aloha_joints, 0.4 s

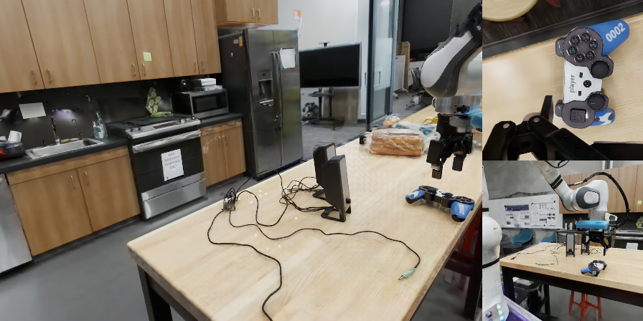R joints -12 -4 -23 -136 0 133 -30, 403 -282 99, 0 0 -100, 9 100 0, 88. Camera 66 550 413, 81 -50 -30, -54 -84 -8
[-0.218, -0.070, -0.395, -2.372, -0.004, 2.321, -0.519, 1.00]

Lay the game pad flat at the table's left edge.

[-0.220, 0.007, -0.402, -2.386, 0.042, 2.408, -0.544, 1.00]
